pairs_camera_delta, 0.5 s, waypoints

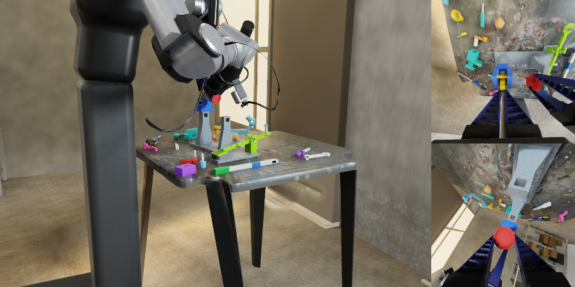R -1 -160 1347, -16 47 87, -78 48 -41, 41. L -50 -196 1397, -1 98 22, 58 18 -80, 10. Camera 325, 0 -98 -22

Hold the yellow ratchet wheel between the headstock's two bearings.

R: position x=-6 y=-2 z=+8 rotation rx=+0.0 ry=+0.1 rz=+0.0 grip=-41 | L: grip=-10
